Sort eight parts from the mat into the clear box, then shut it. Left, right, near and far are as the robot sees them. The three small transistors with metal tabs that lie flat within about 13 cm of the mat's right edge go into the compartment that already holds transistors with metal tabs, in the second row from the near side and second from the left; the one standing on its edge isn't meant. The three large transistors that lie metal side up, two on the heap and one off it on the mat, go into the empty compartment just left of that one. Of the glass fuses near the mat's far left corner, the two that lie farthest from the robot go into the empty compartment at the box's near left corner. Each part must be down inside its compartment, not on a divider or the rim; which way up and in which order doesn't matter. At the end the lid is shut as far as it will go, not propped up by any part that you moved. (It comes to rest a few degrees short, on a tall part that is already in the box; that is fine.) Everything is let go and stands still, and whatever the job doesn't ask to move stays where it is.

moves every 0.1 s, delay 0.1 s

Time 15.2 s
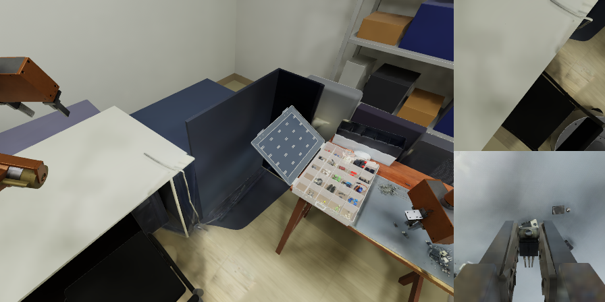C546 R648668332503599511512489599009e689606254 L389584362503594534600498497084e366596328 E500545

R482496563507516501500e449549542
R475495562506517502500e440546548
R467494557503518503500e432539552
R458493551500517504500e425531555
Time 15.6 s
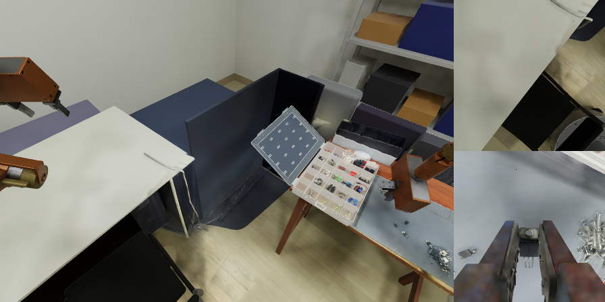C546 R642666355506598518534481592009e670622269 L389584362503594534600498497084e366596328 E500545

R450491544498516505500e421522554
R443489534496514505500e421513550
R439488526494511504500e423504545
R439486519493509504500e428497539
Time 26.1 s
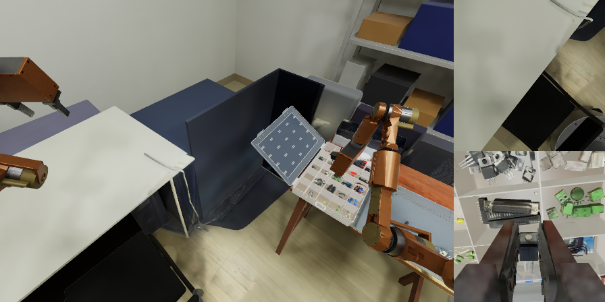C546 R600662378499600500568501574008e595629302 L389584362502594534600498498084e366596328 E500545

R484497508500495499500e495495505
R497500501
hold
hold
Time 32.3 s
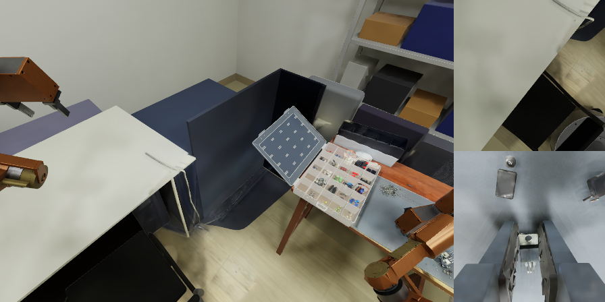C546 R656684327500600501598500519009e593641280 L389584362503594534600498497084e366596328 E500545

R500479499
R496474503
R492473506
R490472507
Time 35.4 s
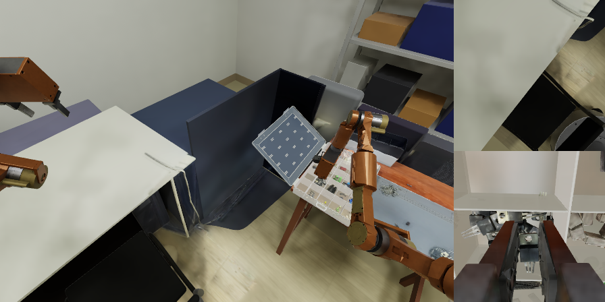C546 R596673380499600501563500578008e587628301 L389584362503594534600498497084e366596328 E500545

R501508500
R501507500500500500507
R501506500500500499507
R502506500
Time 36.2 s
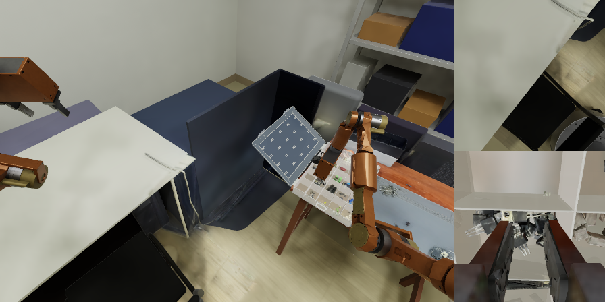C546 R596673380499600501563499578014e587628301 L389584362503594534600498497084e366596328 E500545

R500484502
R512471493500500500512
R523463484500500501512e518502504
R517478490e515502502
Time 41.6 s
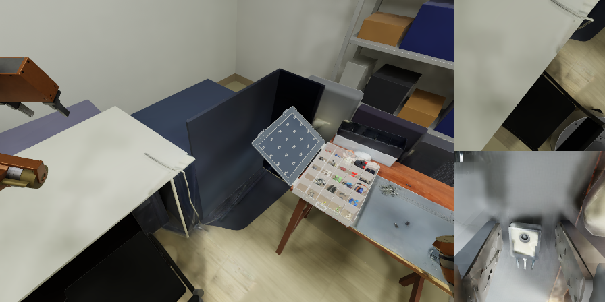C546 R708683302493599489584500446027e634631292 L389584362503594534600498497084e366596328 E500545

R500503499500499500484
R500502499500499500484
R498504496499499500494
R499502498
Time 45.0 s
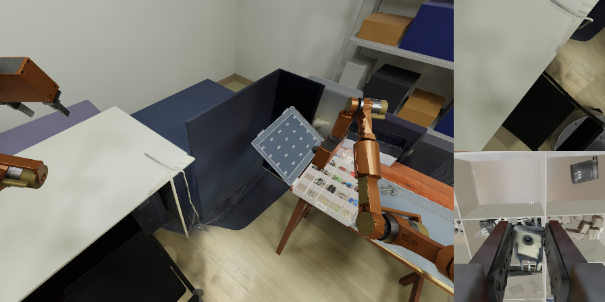C546 R589665385500600500565500576015e592625307 L389584362502594534600498497084e366596328 E500545

R490501500e497500500
R498501500
hold
hold
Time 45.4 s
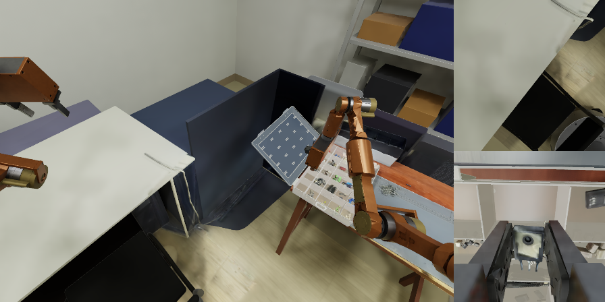C546 R587665385500600500563500578015e591624307 L389584362502594534600498497084e366596328 E500545

hold
R497513501500499501500
R496524503501498501500
R497523501
R499519499
R500517500
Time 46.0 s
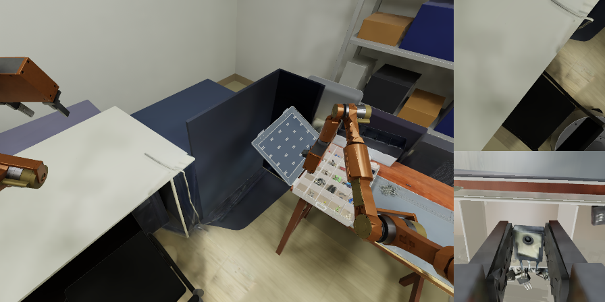C546 R586673386500600502561499579015e591626305 L389584362502594534600498497084e366596328 E500545

R500517499
R499515499
R500515499
R500512500
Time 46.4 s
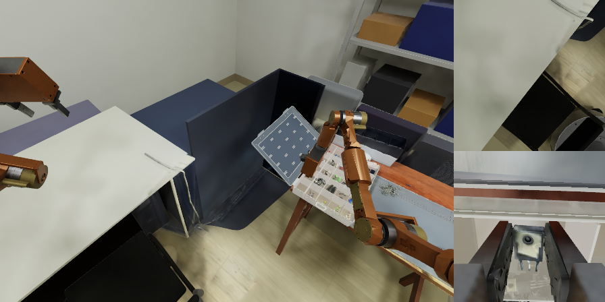C546 R586678386500600502561499579015e591627304 L389584362502594534600498497084e366596328 E500545

R500509499
R500505499499500500514
R500502500499500500507
R500501500
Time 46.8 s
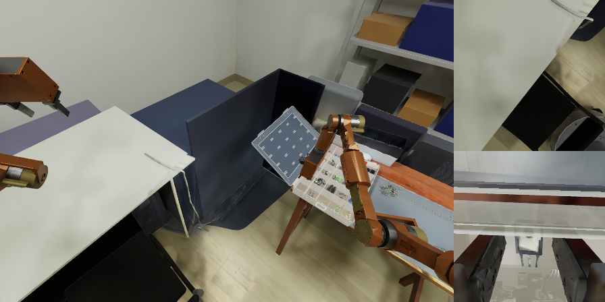C546 R586681386500600501561500579024e592627303 L389584362502594534600498497084e366596328 E500545

hold
hold
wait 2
R500480499
R500459499
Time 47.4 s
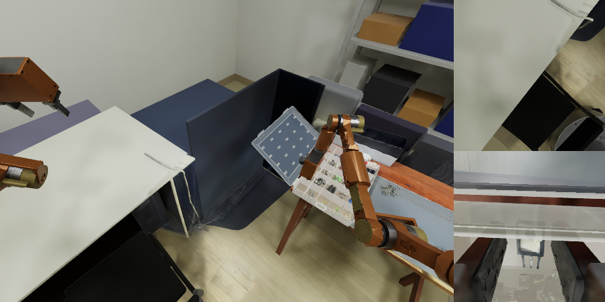C546 R586679385500600500561500579022e592627304 L389584362502594534600498497084e366596328 E500545

R510455493501500500505
R522459484500500500505
R516478488e513504499
R505495497e508502500
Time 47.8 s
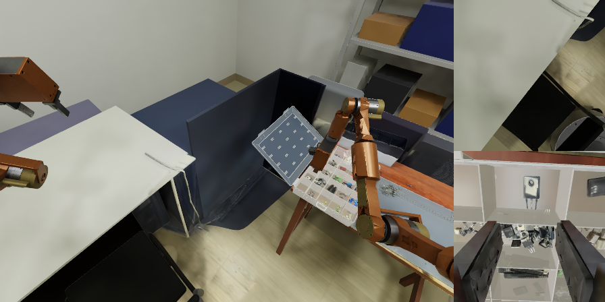C546 R592662382499600501562500579027e593626305 L389584362502594534600498497084e366596328 E500545

hold
hold
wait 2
R503501499501503500500e501502498
R514501496501511502500e502505495
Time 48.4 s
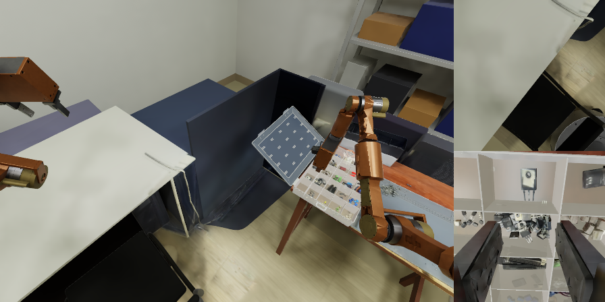C546 R592662381500600501563500578027e595627305 L389584362502594534600498497084e366596328 E500545

R530502492501521504500e505507492
R546503487501532504500e508510488
R561506479501541505500e510513484
R574509468500547505500e512514481
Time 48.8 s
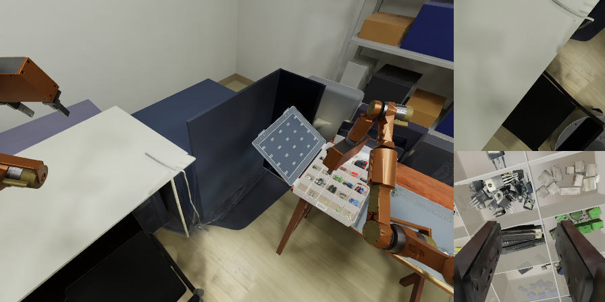C546 R610663377494600505590503543027e598630300 L389584362502594534600498497084e366596328 E500545

R584513455498553504500e514515479
R589515443497557503500e516515477
R590516431496557502500e517515476
R585515421495556501500e517514475
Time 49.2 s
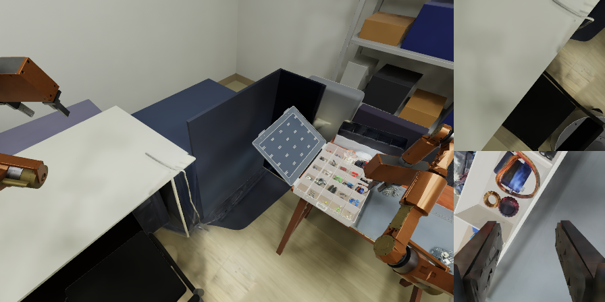C546 R646668353494600507592509463027e604636291 L389584362503594534600498497084e366596328 E500545

R576513416495554499500e515513476
R564510417495549498500e514511477
R549507425495541498500e512509481
R534504441496530498500e509507485
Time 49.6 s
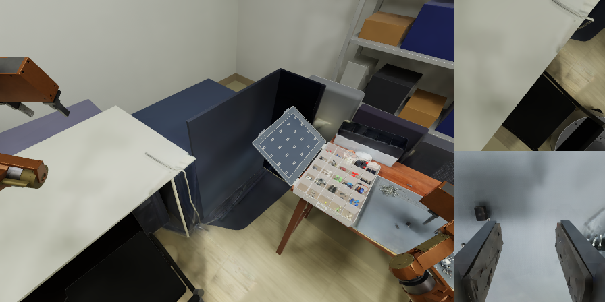C546 R671672323499600503550504413027e609640284 L389584362503594534600498497084e366596328 E500545

R519502464497517498500e505504491
R507501486499506499500e502502496
R501501497
hold
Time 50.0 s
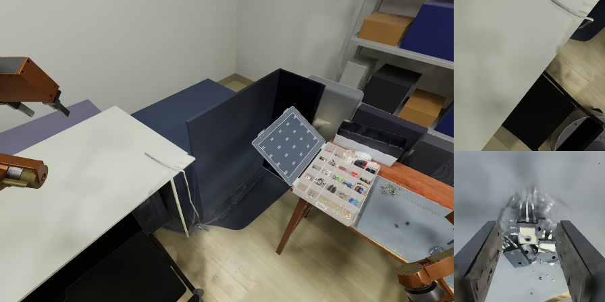C546 R678673310501600500530500405027e610642279 L389584362503594534600498497084e366596328 E500545

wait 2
R500505499499499494500
R499508499498499490500
R497509498498499490500
R499505498499499494500
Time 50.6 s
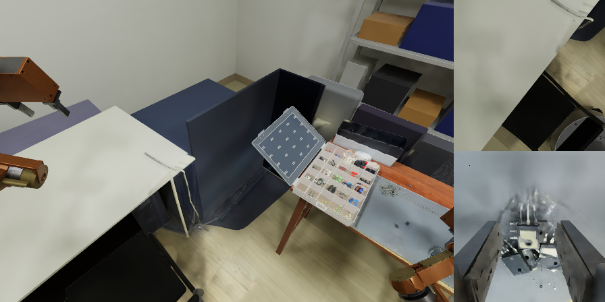C546 R678675310511599499530496405027e606643276 L389584362503594534600498497084e366596328 E500545

R499504498499499496500
R499505499499499494500
R498506499498499494500e493506482
R499506498498499494500e496506481
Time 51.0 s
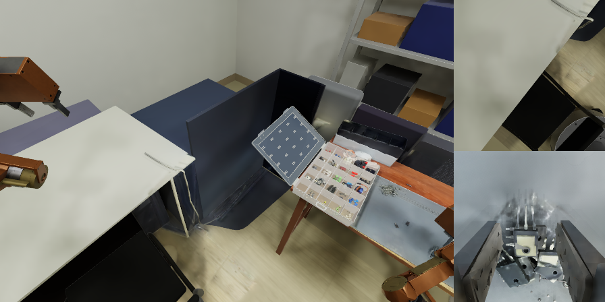C546 R677677310519598497531492405027e601645272 L389584362503594534600498497084e366596328 E500545

R500506498499499493500
R499504499499499496500
R499502499
Re503502495
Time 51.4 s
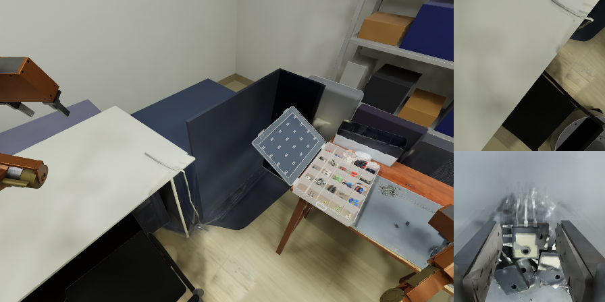C546 R677679310524597496531489406027e599646267 L389584362503594534600498497084e366596328 E500545

Re503502495
hold
hold
hold
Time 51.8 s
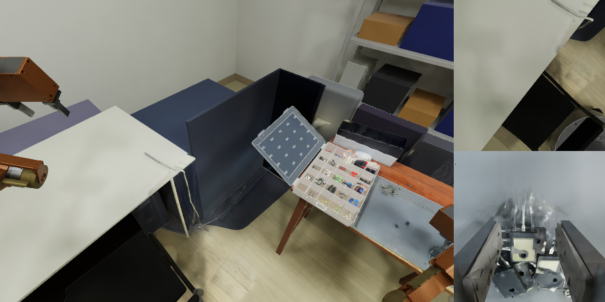C546 R678678310525597497531489406027e599647266 L389584362503594534600498497084e366596328 E500545

R501504499500500497500
R503506499500499495500
R502506499500499497500
R501504499e507503489
R500502499499500500484e508503491
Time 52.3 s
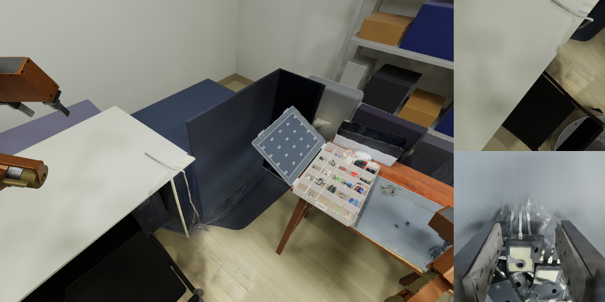C546 R678680310530595497531488406027e599647263 L389584362503594534600498497084e366596328 E500545

R501501498499500500484
R500500500500500500494
hold
hold
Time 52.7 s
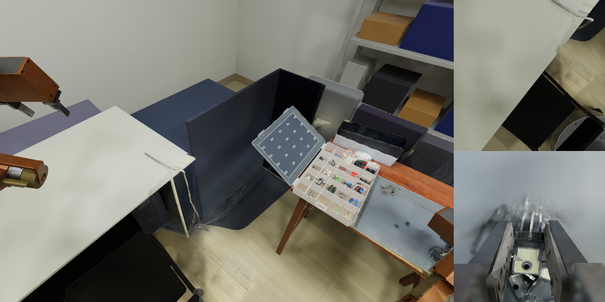C546 R678680309530595497531487406015e600648262 L389584362503594534600498497084e366596328 E500545

hold
R498494500500500500506
R496487500
R492473505
R487462511e512497516
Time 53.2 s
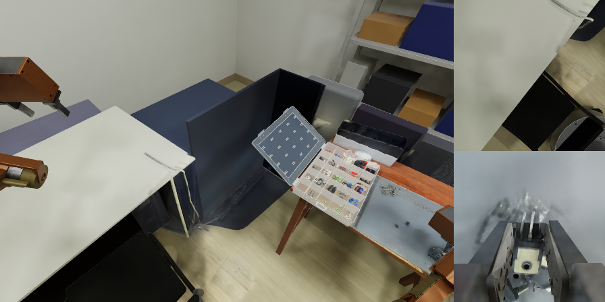C546 R676675309529596496531486406015e601648263 L389584362503594534600498497084e366596328 E500545

R492476509e510498509
R499493502
hold
hold
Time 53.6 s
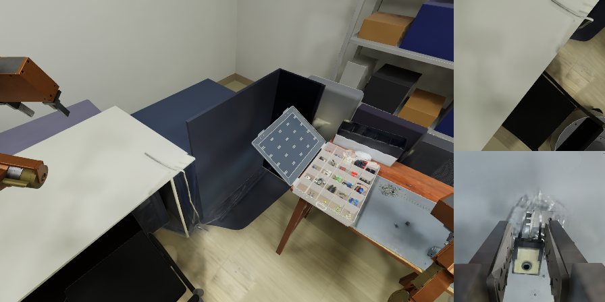C546 R674667312530595497532487406015e603647267 L389584362503594534600498497084e366596328 E500545

hold
R496501509500497501500e500500503
R483502531500487503500e500498509
R465502559501473505500e499495518
R445499582501461507500e499492526
R426496594500452507500e500489533
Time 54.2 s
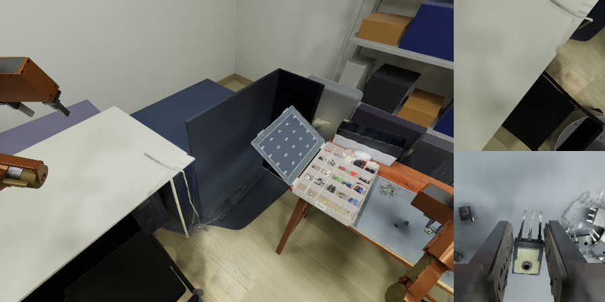C546 R664669329524597505557490419015e603645272 L389584362503594534600498497084e366596328 E500545

R412492595500446506500e500485538
R402490586499443505500e500483540
R400490571497442503500e501480542
R405491555495443501500e501478541
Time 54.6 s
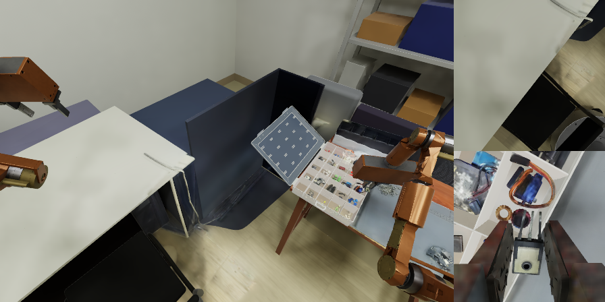C546 R621665371505599516600496498015e603638289 L389584362502594534600498497084e366596328 E500545

R416494539494447499500e502477539
R431497525493453498500e503477535
R448501515493461498500e503479530
R464502509493469498500e503482525
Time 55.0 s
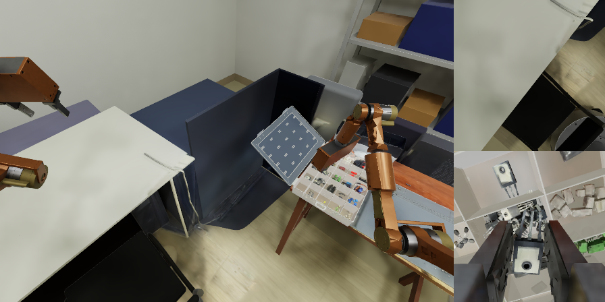C546 R593664382498600508581497558015e604630302 L389584362502594534600498497084e366596328 E500545

R478502505495478497500e502486518
R489501502497487498500e501492510
R496501501499495500500e501497504
hold
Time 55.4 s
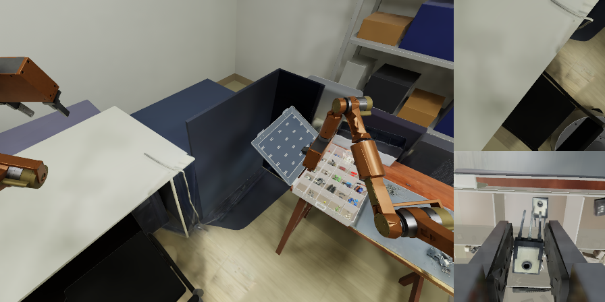C546 R584665384500600501561499579015e605625308 L389584362502594534600498497084e366596328 E500545

hold
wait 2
R501512501499501500500
R502524502499502499500
R501523501
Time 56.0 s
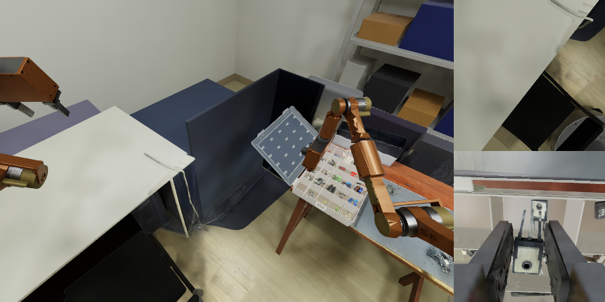C546 R585667385500600501562500578015e605625308 L389584362502594534600498497084e366596328 E500545

R501519500
R500517500
R500516499
R500515499
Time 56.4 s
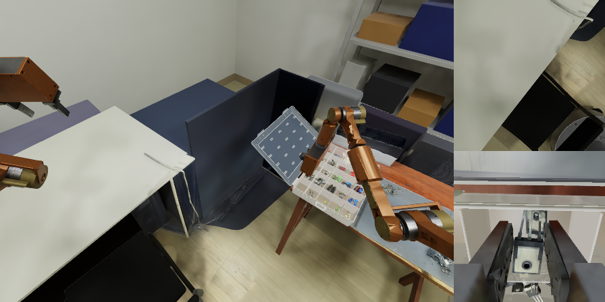C546 R585675385500600501563499578015e605626307 L389584362502594534600498497084e366596328 E500545

R500514499
R500511499
R500509499
R500505500500500500514
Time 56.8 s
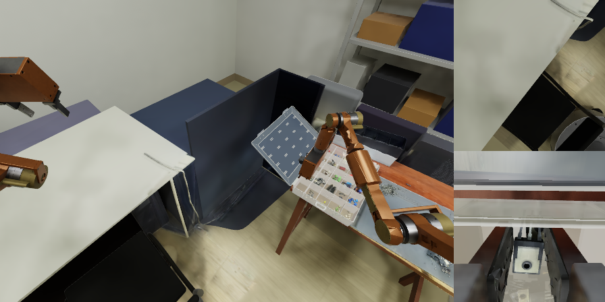C546 R585680385500600501563499578015e605627305 L389584362502594534600498497084e366596328 E500545

R500502500500500500507
hold
hold
hold
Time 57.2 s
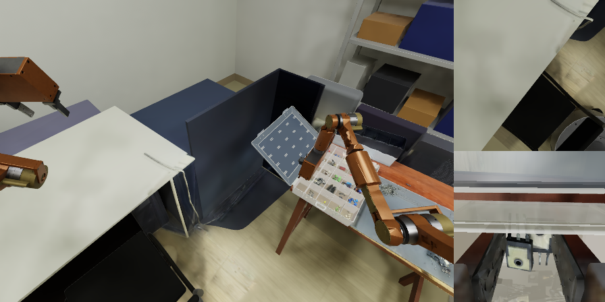C546 R585681385500600501563499578022e605627305 L389584362502594534600498497084e366596328 E500545

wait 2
R500480500
R499459500
R510454492500500500507
R521458483500500500507
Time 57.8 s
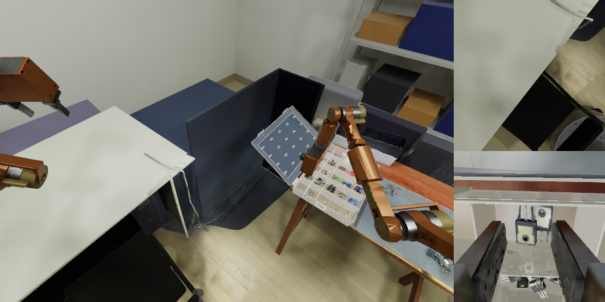C546 R585671384500600500562500578024e606626307 L389584362502594534600498497084e366596328 E500545

R516478488
R505495497
hold
hold
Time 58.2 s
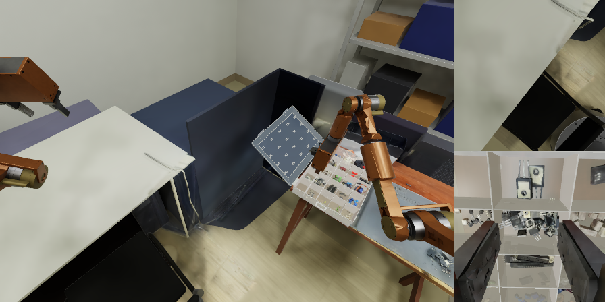C546 R591662380501600500563499578029e609626307 L389584362502594534600498497084e366596328 E500545

hold
R502500499500502501500e500502498
R507500497501507502500e501505495
R514501494501515503500e501508490
R523501491501522505500e502511485
R533502486501528506500e503514480
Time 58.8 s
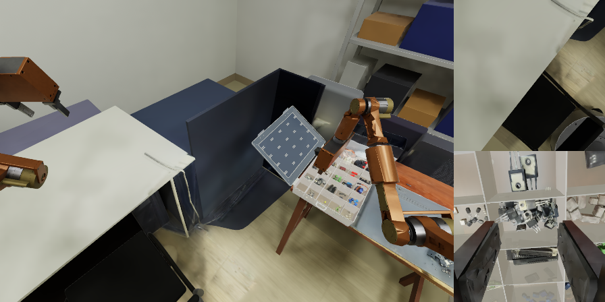C546 R595662379497600502574501567029e610629303 L389584362502594534600498497084e366596328 E500545

R544505481501534506500e504517476
R554508474500540505500e504518473
R564510466498545505500e505518470
R572512456497548504500e507517468
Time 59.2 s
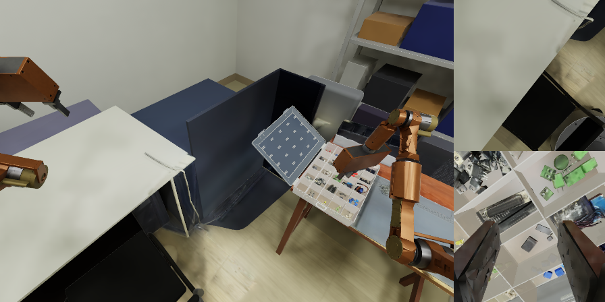C546 R615663370491599507598508519029e611635294 L389584362503594534600498497084e366596328 E500545

R577514446497549503500e507517466
R578516436496550502500e507516465
R575516428494550501500e508514466
R570513424493548499500e509512468
